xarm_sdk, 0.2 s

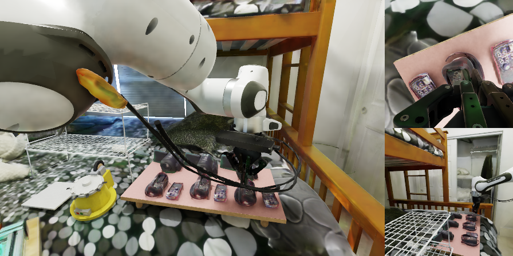R 665 -143 167, -2 -1 -100, -30 95 0, 8. Camera 217 -471 509, 57 77 -30, 80 -60 -2
arm.set_servo_cartesian([664.9, -142.9, 167.0, -179.9, -1.3, -162.7])
arm.set_gripper_position(74)

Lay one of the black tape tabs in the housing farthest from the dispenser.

arm.set_servo_cartesian([693.8, -147.7, 143.3, -180.0, -0.1, -160.8])
arm.set_gripper_position(0)
